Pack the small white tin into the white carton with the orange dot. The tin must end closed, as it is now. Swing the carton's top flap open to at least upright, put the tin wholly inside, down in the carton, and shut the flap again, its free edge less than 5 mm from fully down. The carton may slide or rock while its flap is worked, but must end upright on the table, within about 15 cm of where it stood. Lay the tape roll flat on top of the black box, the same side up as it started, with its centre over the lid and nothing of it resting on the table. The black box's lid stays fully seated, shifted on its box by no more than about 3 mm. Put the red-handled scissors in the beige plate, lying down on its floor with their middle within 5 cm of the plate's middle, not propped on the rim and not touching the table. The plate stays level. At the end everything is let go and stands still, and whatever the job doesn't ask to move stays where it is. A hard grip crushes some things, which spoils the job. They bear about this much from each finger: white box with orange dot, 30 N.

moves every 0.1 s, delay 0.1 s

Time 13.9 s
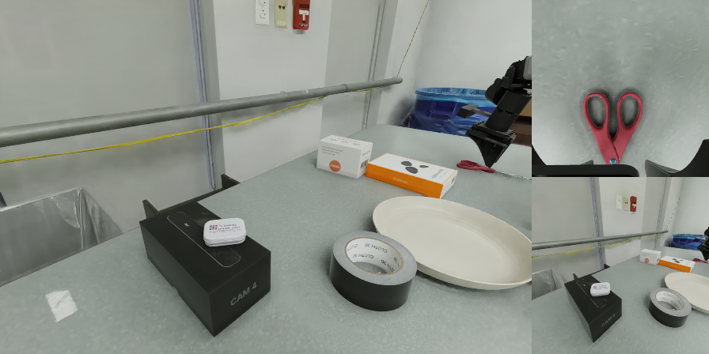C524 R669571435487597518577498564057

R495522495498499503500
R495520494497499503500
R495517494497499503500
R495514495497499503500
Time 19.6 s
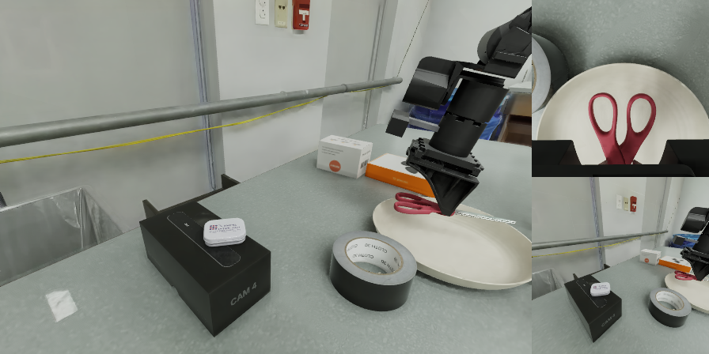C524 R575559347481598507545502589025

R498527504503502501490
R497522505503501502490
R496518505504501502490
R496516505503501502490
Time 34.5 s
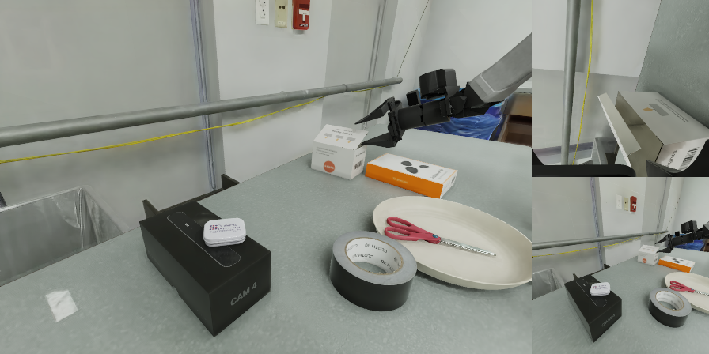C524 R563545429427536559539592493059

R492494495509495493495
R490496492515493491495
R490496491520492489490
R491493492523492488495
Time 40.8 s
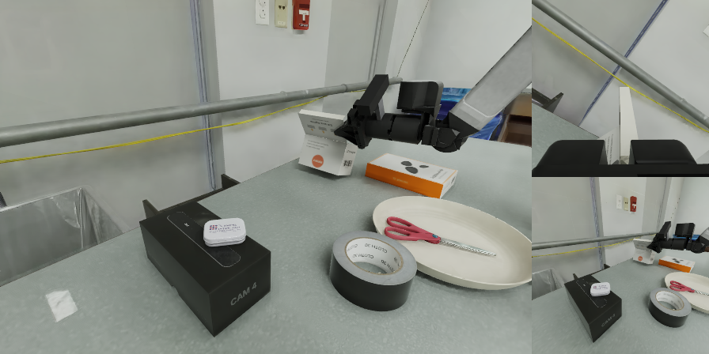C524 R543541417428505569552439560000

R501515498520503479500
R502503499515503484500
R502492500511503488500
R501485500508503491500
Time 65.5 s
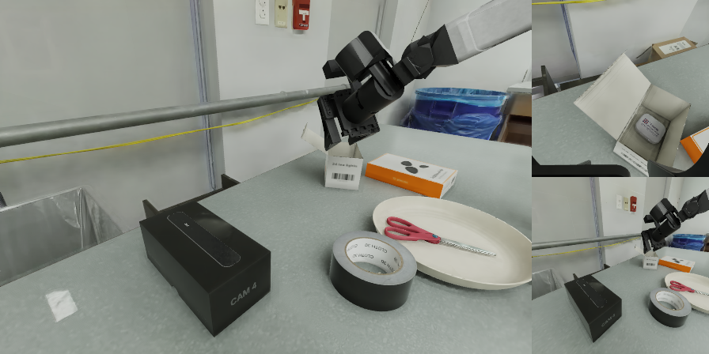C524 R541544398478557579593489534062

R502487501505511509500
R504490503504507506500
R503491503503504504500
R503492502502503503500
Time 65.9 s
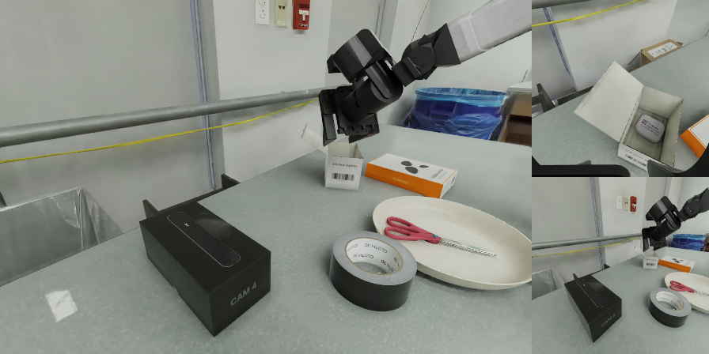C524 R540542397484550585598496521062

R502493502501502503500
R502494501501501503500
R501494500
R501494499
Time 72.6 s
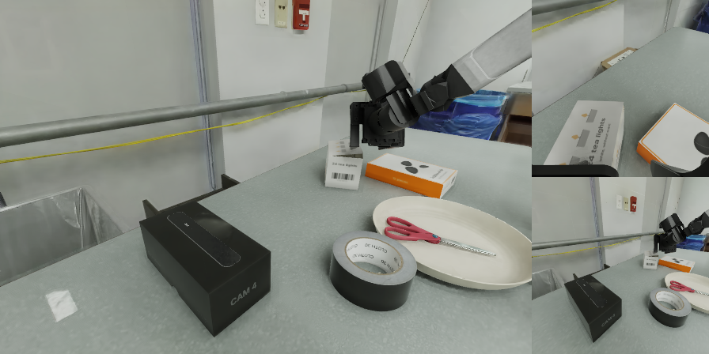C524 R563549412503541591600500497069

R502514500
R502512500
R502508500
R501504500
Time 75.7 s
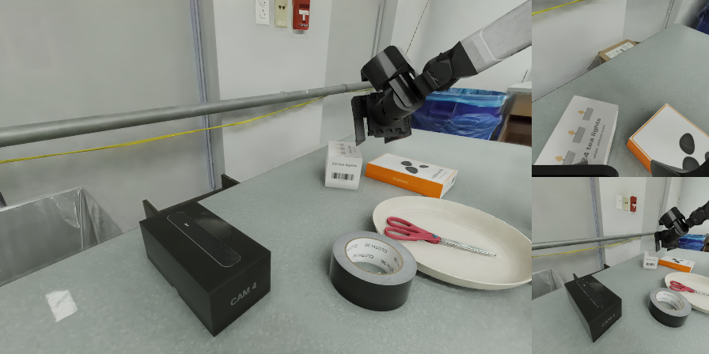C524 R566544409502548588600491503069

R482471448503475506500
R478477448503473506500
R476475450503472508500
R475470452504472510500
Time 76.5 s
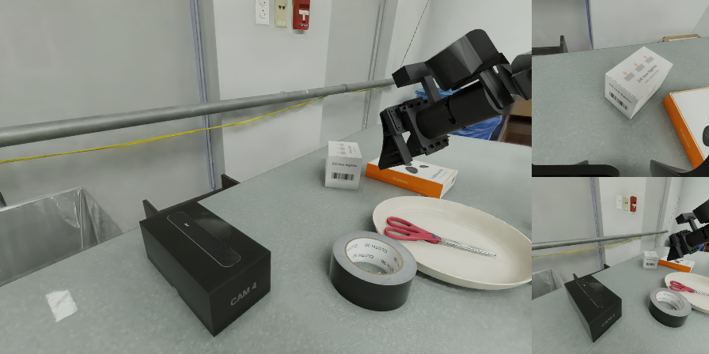C524 R563546374461557572584490553065

R477474448502473509500
R478475448502473510500
R478475447501473510500
R479476446500473509500
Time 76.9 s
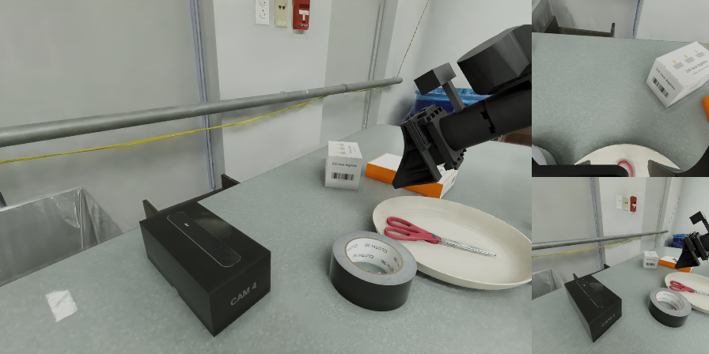C524 R560547359445560558568492573063

R479476446500473509500
R480478445500473508494
R483481444499473507494
R484482443499473507495
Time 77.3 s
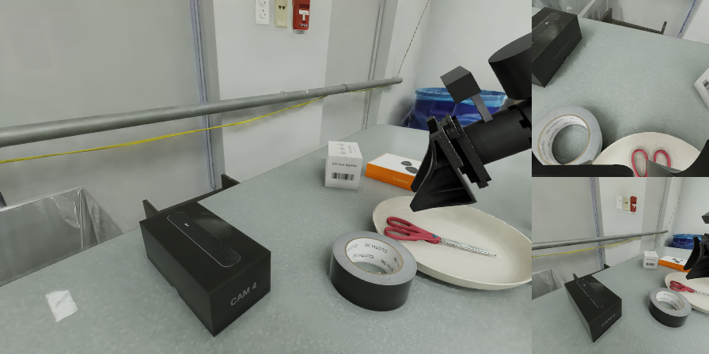C524 R556548339430562535542495591057

R485482443498473507500
R485485446498475507500
R483488449498476507500
R482492467499484508500
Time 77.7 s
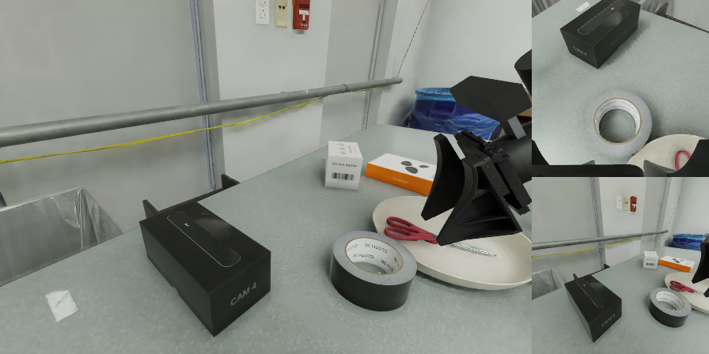C524 R554550322425564513515499599054

R479497482500491508500
R481492494501497509500
R482483498501499511500
R482475498501500512500
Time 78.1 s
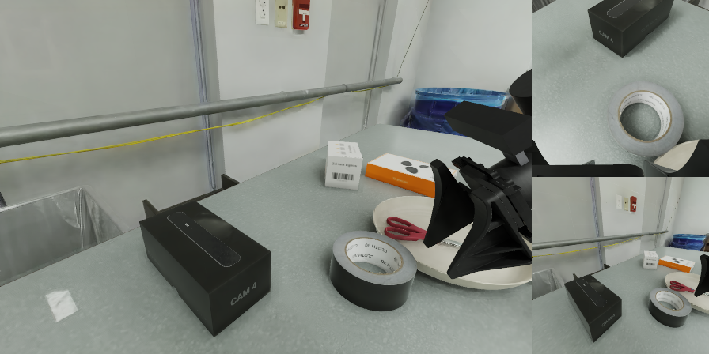C524 R553556316426568504505500600054

R482473498501500513500
R483474499501500512500
R484475498501500511500
R487477499501500510500
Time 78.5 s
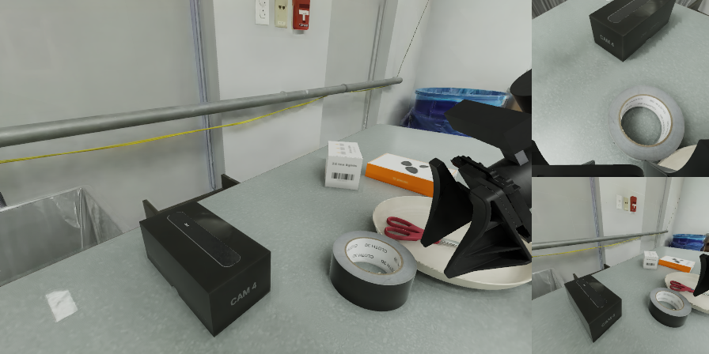C524 R552555316424565503505500600054

R490480499501500508500
R493485501501501505500
R496492501
R498498501
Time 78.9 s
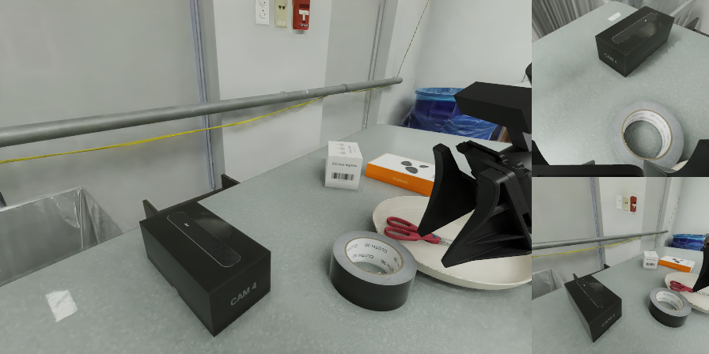C524 R549550315419559503504500600054

R499498502
R499499502
hold
R501502501
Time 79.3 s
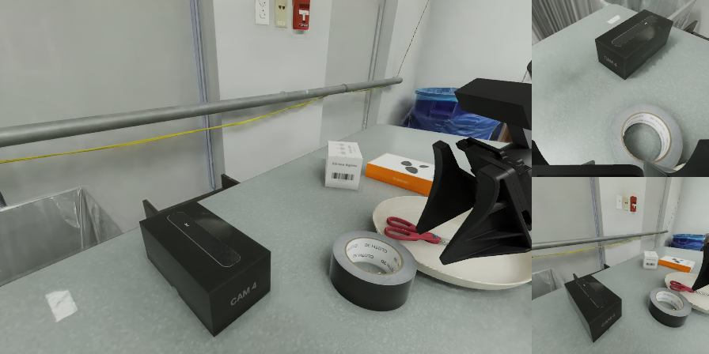C524 R549549315419558503504500600054

R502503500
R502503500
R502503500
R501502500
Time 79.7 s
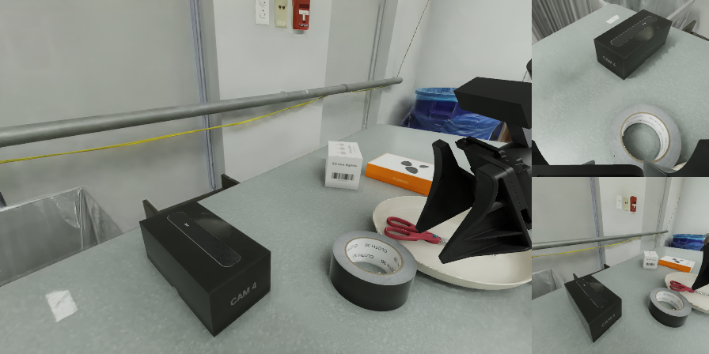C524 R549549315419559504504500600054

hold
hold
hold
R495503499
R489505499
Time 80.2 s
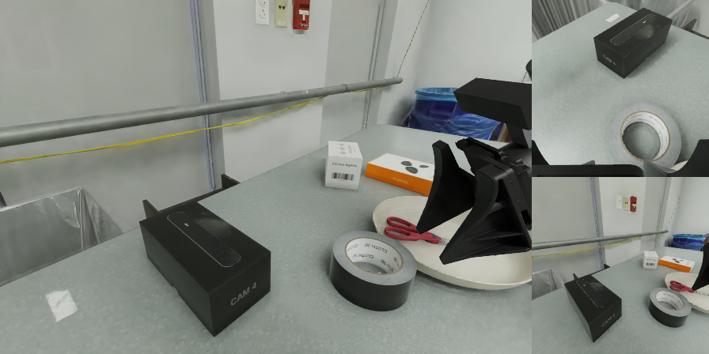C524 R549550315420559504504500600054

R479509499
R471511498
R467509498500500503500
R466507498500500504500
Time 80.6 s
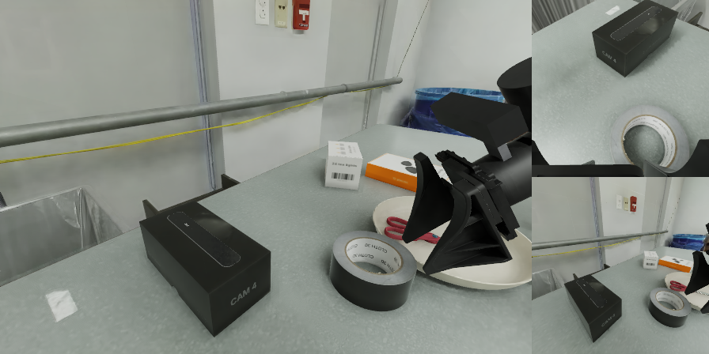C524 R544554315422563504504499600054

R471506498500500505500
R475507499500500505500
R482512499500500505500
R485515500500501504500
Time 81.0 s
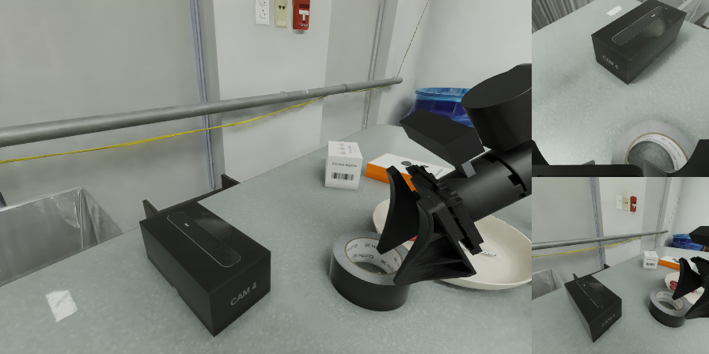C524 R536558314422562503504499600054

R489516500500501504500
R491515500500501504500
R492514499499500504500
R494516499499500504500
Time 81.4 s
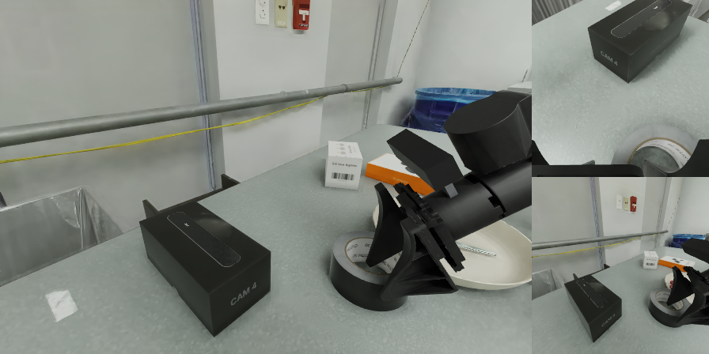C524 R534564315421561504504499600054

R498513499
R500509499
R502505499
R502504499
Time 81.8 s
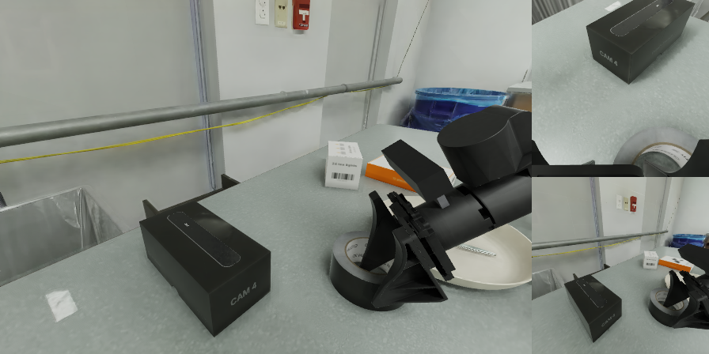C524 R532567315420560504504499600054

R504505499
R505506499
R505506499
R503505499
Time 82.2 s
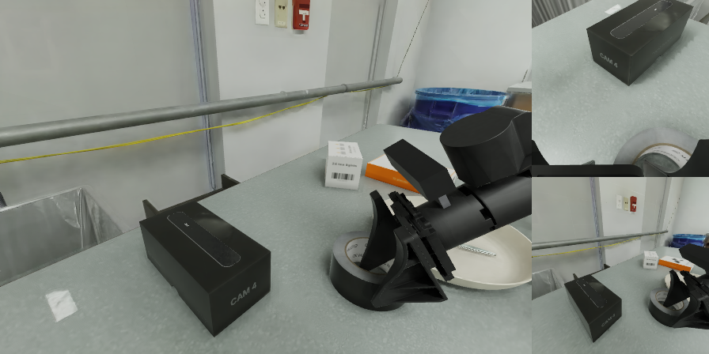C524 R532567315419559504504500600054

R501502499
hold
hold
hold
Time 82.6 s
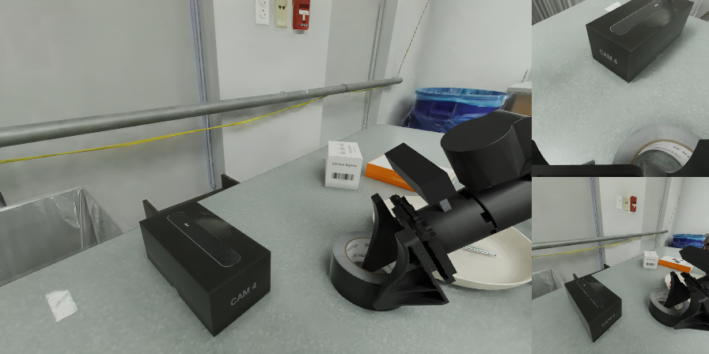C524 R533568315419559504505500600054

R501500500500500499488
R501500500500500499488
R500500500500500499482
R500500500500500499495
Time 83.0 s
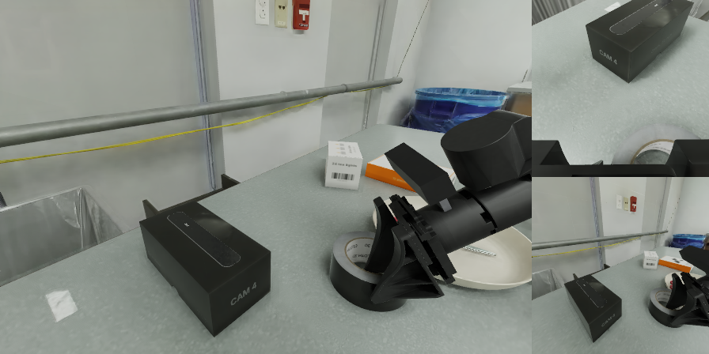C524 R533568315419559504505500600036

R501500500500500499483
R500499500500500500494
R500499500501499500483
R500499500501500500487
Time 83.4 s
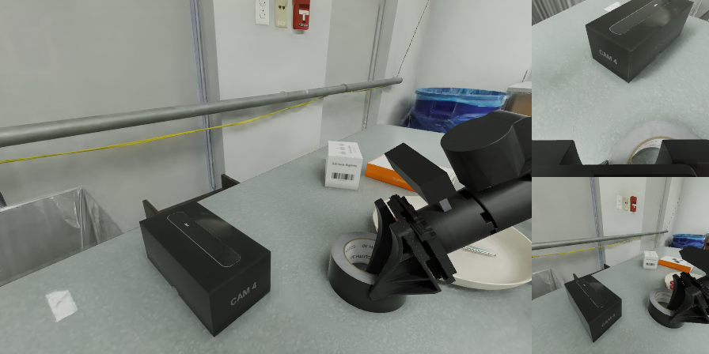C524 R533568315419559504505500600024

R499496500501500500484
R498492500500500500485
R494480499500500500484
R490468497
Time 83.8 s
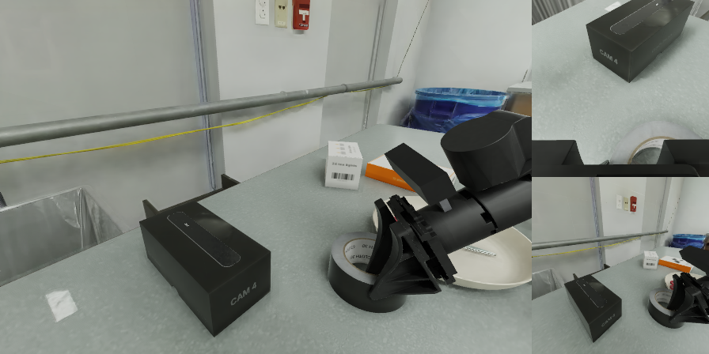C524 R533568314420559504505500600022

R483454497
R475442497501500504490
R463431499501500507490
R455425501501500509490
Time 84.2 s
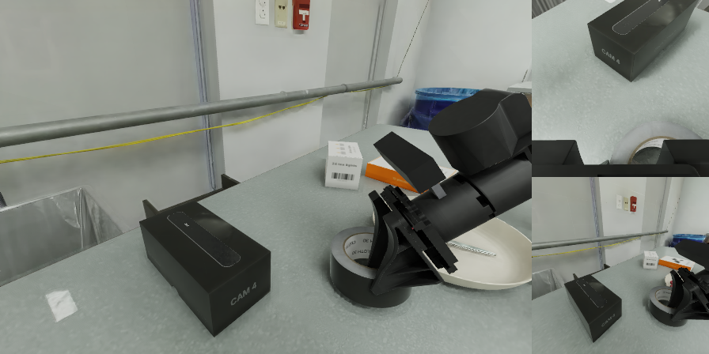C524 R531563313425566503504501600022

R451428502501500509490
R451436502501500508490
R449455502501499505490
R447475501
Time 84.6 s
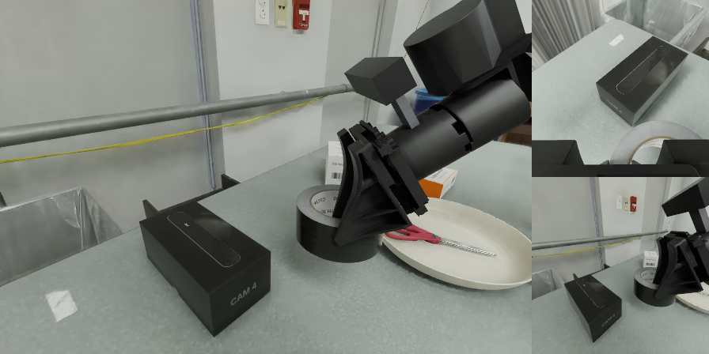C524 R516543313420560503504501600022

R445491501
R443496501501498501490
R443493500501498503490
R443487500502498505490
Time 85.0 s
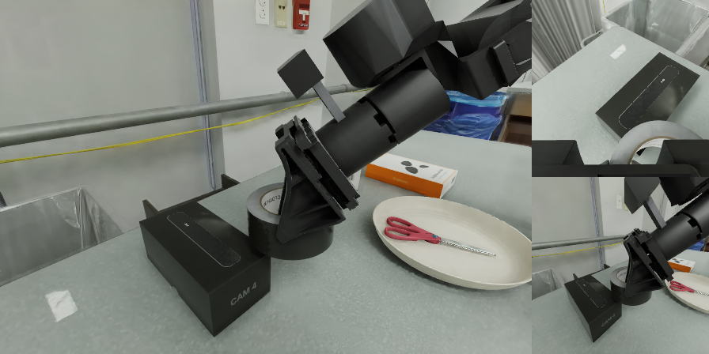C524 R500544313423564502503501600022

R447481500502498507490
R450479501502498508490
R456481500502498507490
R460484500502498506490
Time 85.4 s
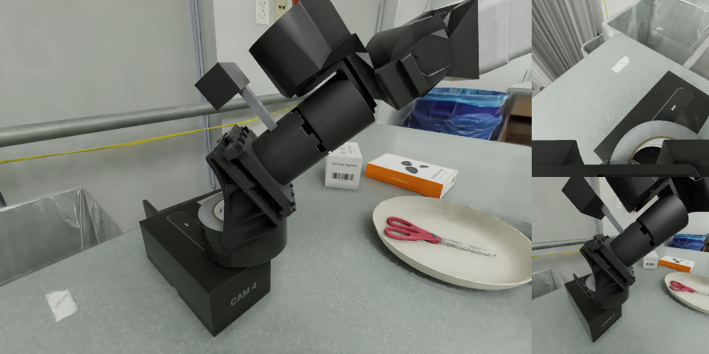C524 R485546313423564501503502600022

R467489500502498505490
R472494500502498505490
R480496500502498504490
R484496501503499505490
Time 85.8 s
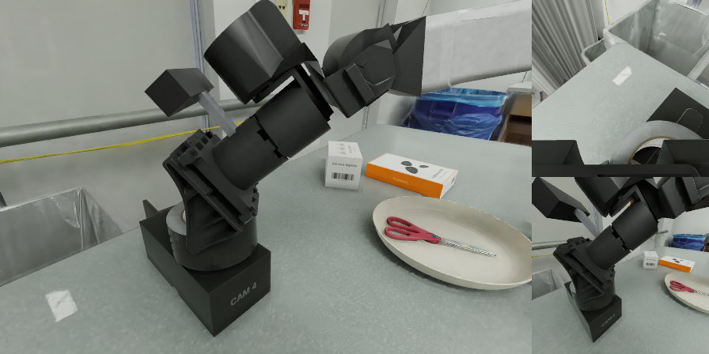C524 R476548312423563500502502600022

R489495501502499505490
R491498501502499505490
R491498500502499505490
R491498501502499505490
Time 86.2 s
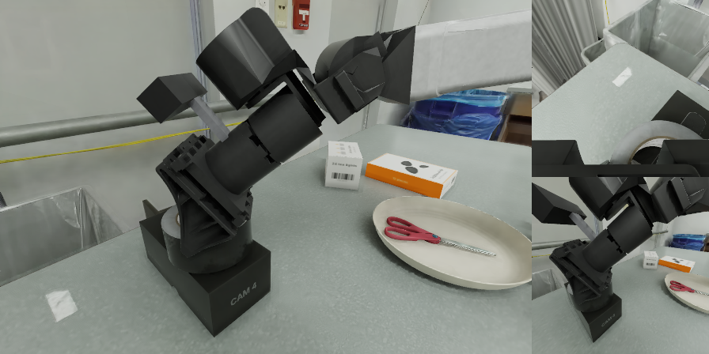C524 R475548312422563500501502600022

R492498501502499504490
R493498500501500504490
R493497500501500504490
R493498501501500504490
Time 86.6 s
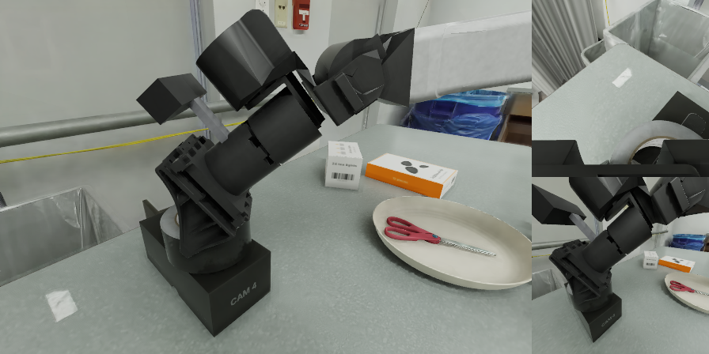C524 R474548313422563500501501600022

R494497500501499504490
R495497500501499503490
R496497500
R498497500
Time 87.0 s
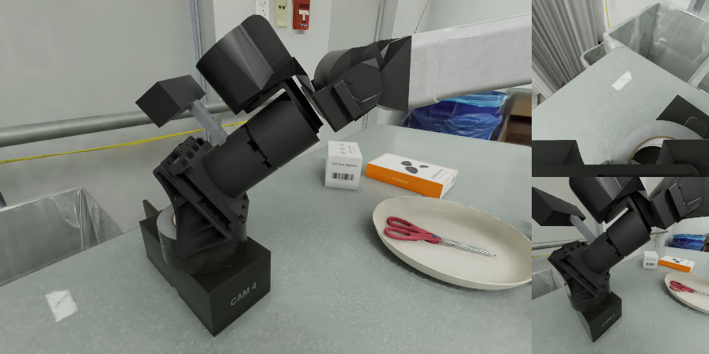C524 R473549313421561500501500600022

R498496500
R498496500
R498497500
R498497500
R498497500
R498497500
R498496500
R498497500
R498496500
R499497500
R499497500
R499497500
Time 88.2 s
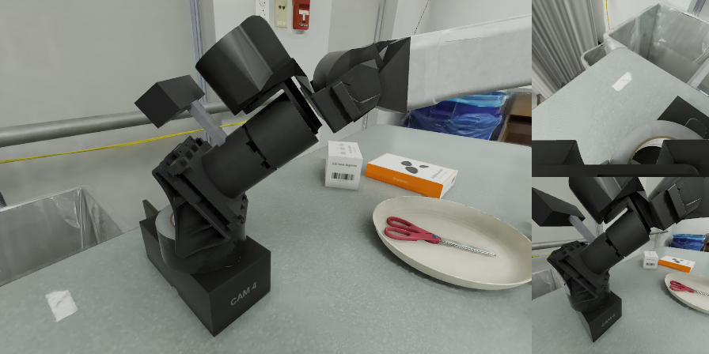C524 R473549313420561500500500600022

R499497500
R500497500
R500497500
R500497500
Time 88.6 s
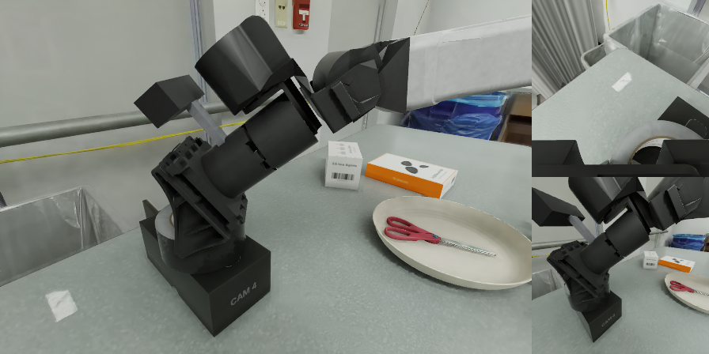C524 R473549313420560500500500600022

R500497500500501501514
R500497500500501501505
R500497500500501501516
R504501499
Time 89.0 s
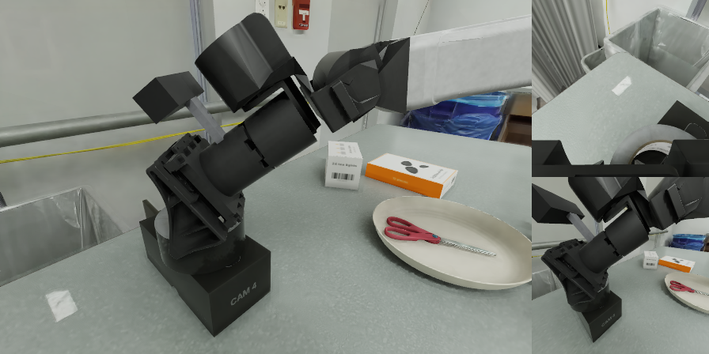C524 R471548313419558501500500600032

R506502499499500497518
R507503499499500497507
R506495499499500499506
R506488499500500502500
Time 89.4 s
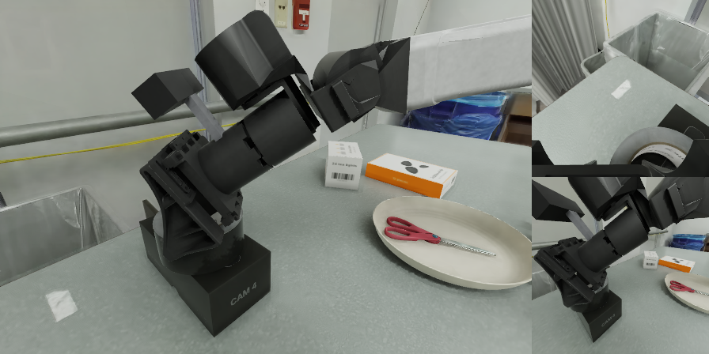C524 R471547313418557501501500600049

R503478499500500505500
R500471500500500508500
R497466500500500510500
R498467500500500510500
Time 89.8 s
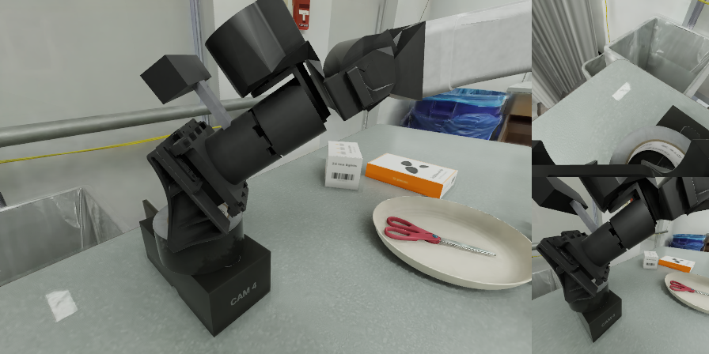C524 R472542313416554501501500600048

R504470500500500506500
R509473500
R518473499500500498500
R526473499500500495500
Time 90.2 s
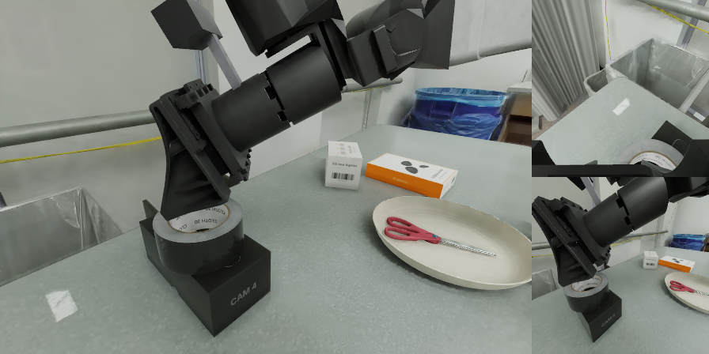C524 R472532313412547501501500600048

R531477499499500492500
R532483499499500490500
R525497500499500490500
R518510500500500490500
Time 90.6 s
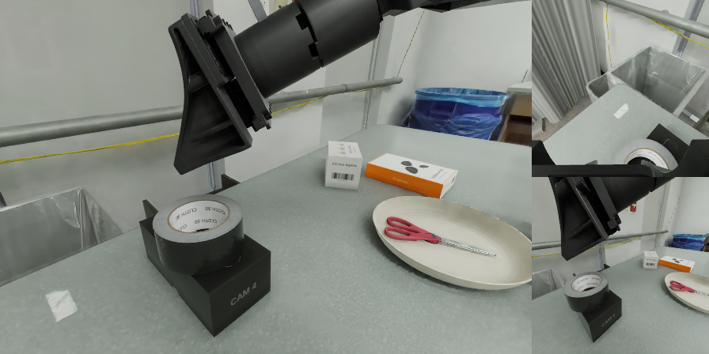C524 R478519313412547501501500600048

R512517500500500491500
R509516500500500493500
R507513500500500494500
R506512500500500495500
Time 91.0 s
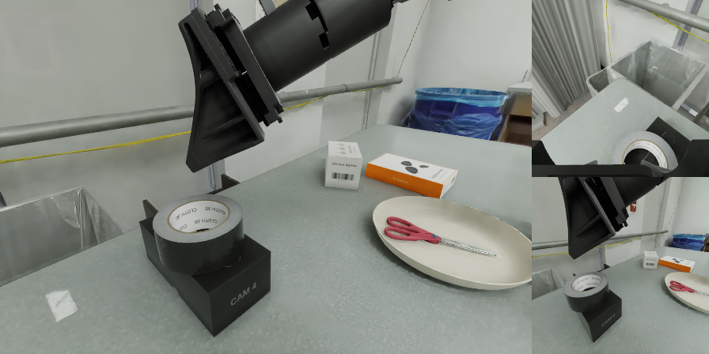C524 R480520313414550501501500600048

R505511500500500496500
R503508500500500497500
R502507500
R501505500
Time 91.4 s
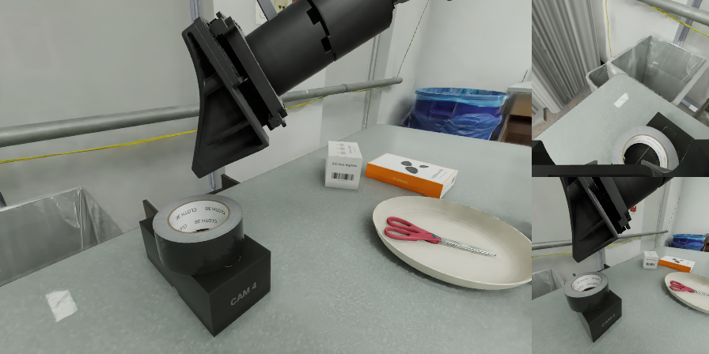C524 R482521313415553501500500600048

R500504500
R500503500
R500503500
R500502500
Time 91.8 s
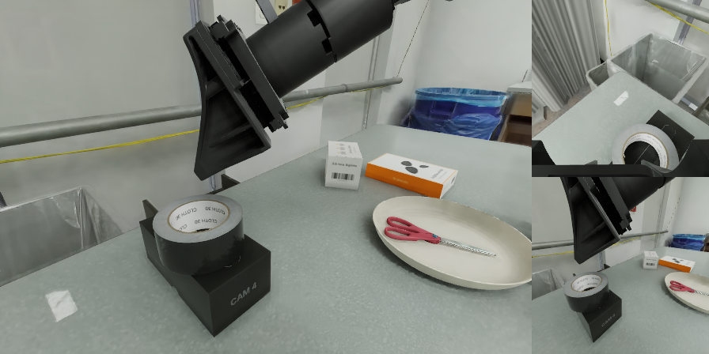C524 R482522313416554501500500600048

hold
R498498500
R498498500
R499498500
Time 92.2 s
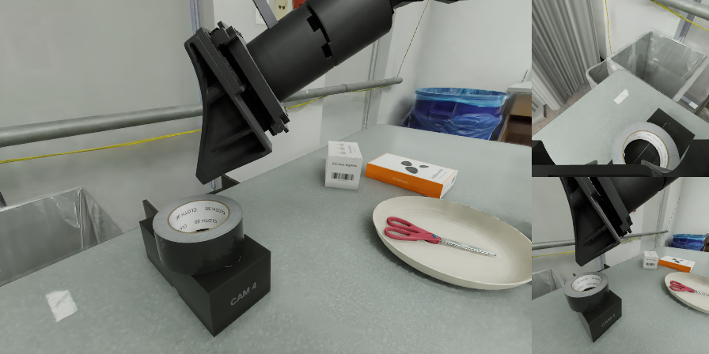C524 R482523313416554501500500600048

R499498500
R499498500
R499498500
hold
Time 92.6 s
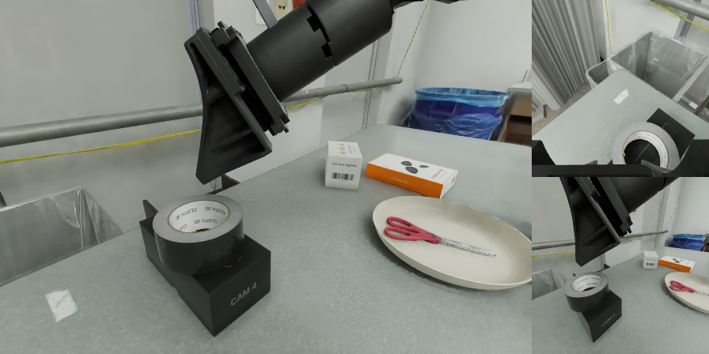C524 R482523313416554501500500600048

hold
R499499500
hold
R499498500
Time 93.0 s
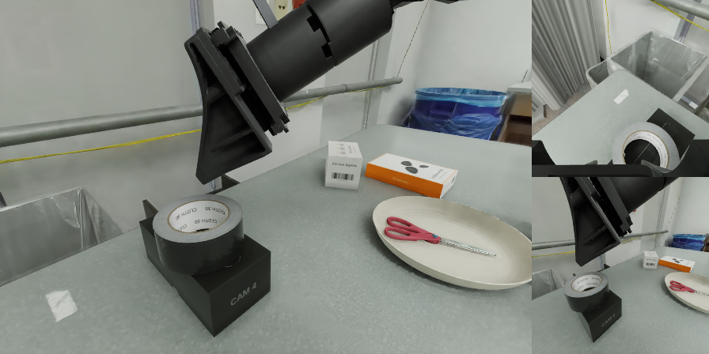C524 R482523313416554501500500600048

hold
hold
hold
hold
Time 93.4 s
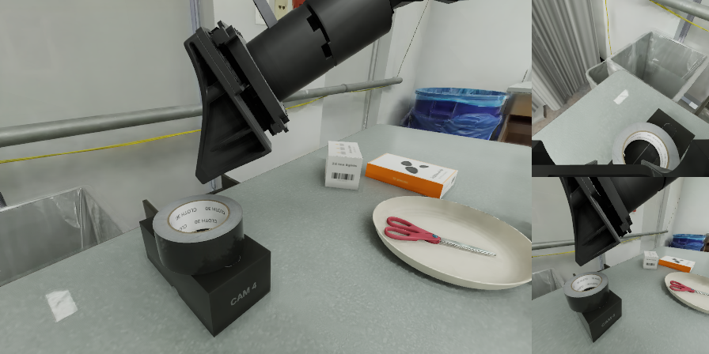C524 R482523313416554501500500600048

done
